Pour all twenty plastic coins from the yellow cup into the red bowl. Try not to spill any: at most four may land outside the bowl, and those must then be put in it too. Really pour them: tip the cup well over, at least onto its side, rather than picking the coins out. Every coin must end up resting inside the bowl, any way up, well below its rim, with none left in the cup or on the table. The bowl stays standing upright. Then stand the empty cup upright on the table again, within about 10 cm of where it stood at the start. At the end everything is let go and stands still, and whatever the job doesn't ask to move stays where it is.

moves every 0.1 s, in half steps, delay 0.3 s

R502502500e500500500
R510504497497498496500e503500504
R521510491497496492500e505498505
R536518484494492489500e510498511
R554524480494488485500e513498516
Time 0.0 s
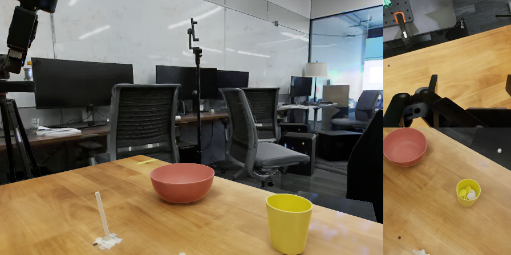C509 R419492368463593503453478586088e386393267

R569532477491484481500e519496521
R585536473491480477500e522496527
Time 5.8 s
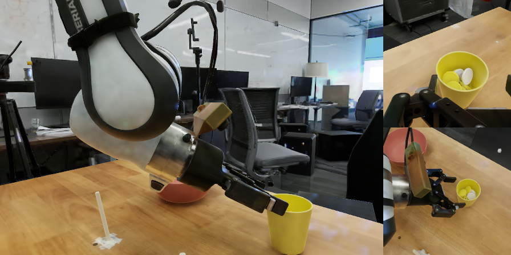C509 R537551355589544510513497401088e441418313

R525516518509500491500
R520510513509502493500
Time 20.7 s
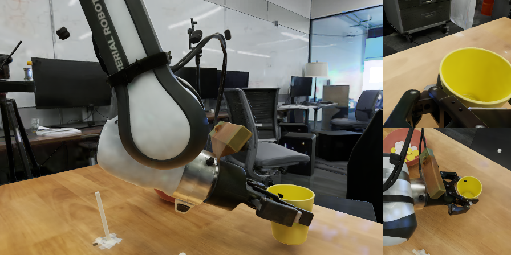C509 R546555358592538512514495401073e444426319

R499516504510506499490
R498508502512506498490
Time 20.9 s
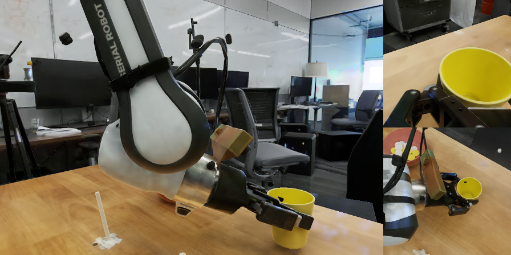C509 R546557358591539511514495401073e445427320

R500502502512506496490
R500498502510506497490
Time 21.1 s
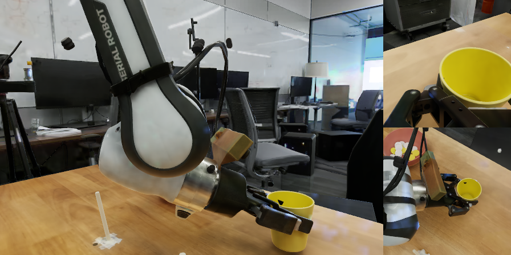C509 R546558358591539511514495401073e445428320

R498496502510504497490
R498496502510504497490
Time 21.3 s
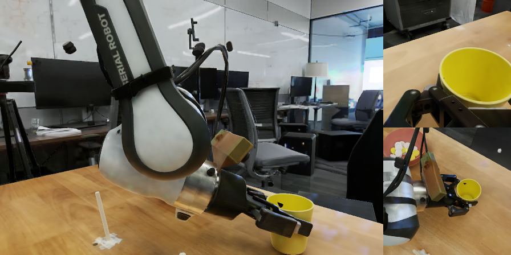C509 R546559358591539511514496401073e446429320

R498498500508504499490
R498500498506502499490
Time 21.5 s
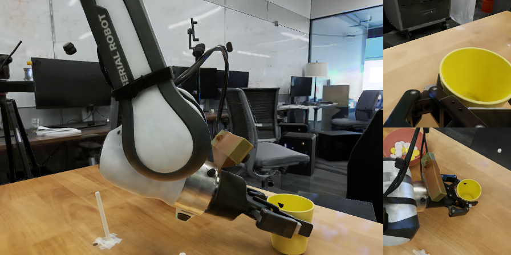C509 R546559358591539511514496401073e446429320

hold
hold
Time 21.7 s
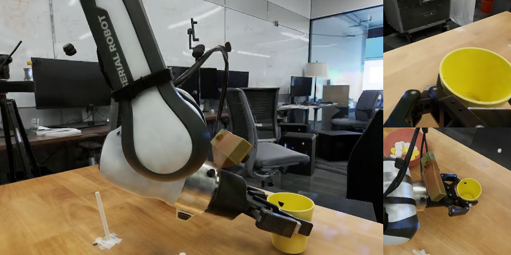C509 R547559359592538511513499401073e446429320

hold
R496498501
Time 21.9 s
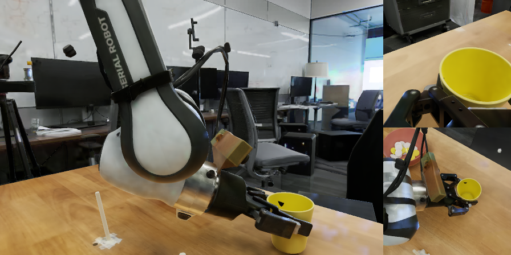C509 R547559359592538511512500401073e446429320

R496498501
hold
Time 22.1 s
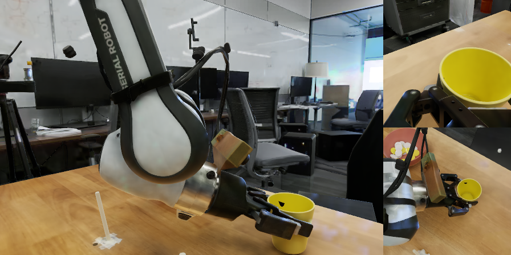C509 R547559359592538511512500401073e446429320

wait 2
R498498500500500500515
R498498500500500500515
R496496501500500500515
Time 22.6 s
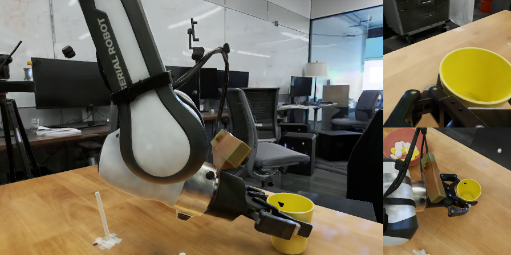C509 R546559359592537511512500401073e446429320

R496496501500500500510
R484488498
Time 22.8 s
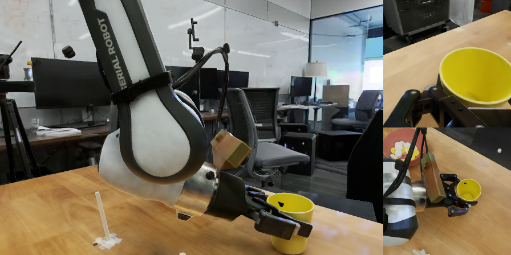C509 R546559359592537511512500401078e446429320

R473478496
R453454495499500506500
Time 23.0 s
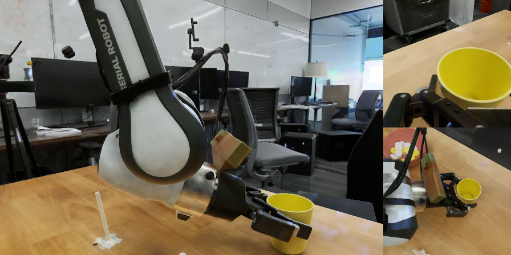C509 R546559359592538511512500401088e446429320

R438434493498500512500
R434410492497500523500
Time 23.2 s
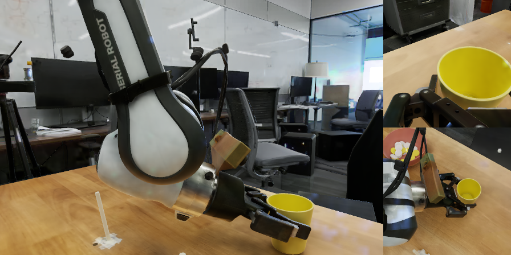C509 R545559358592538511512500401088e446428320

R435392487495500531500
R450388487493500533500
